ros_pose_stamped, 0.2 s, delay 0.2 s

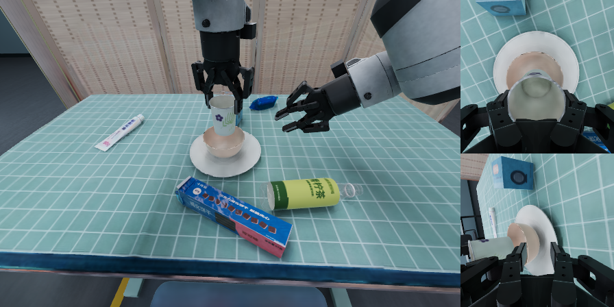R 522 -117 105, 18 77 -62, -13 -60 -79, 32. L 512 39 151, 0 0 -100, -35 -94 0, 64. Camera 110 -11 362, 74 7 -67, 7 -100 -2
right_pose: {position: {x: 0.5220, y: -0.1171, z: 0.1051}, orientation: {x: -0.894, y: 0.098, z: -0.051, w: 0.434}}
right_gripper: {position: 0.0322}
left_pose: {position: {x: 0.5119, y: 0.0391, z: 0.1510}, orientation: {x: 0.984, y: -0.178, z: 0.000, w: 0.002}}
left_gripper: {position: 0.0635}

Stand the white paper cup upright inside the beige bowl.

left_pose: {position: {x: 0.5119, y: 0.0412, z: 0.1520}, orientation: {x: 0.984, y: -0.178, z: 0.000, w: 0.002}}
left_gripper: {position: 0.0636}
